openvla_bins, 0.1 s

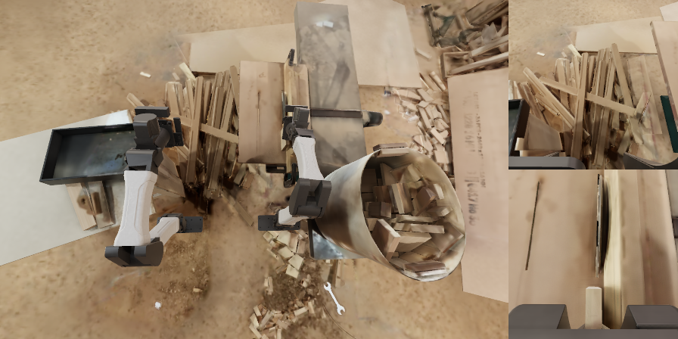R 152 -164 963, -9 -37 93, 100 1 10, 14. L -316 -129 768, -7 -57 82, 100 0 8, 73. Camera 972, 9 -21 -97

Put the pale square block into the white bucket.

128 127 125 128 128 128 0 128 128 128 128 128 128 251
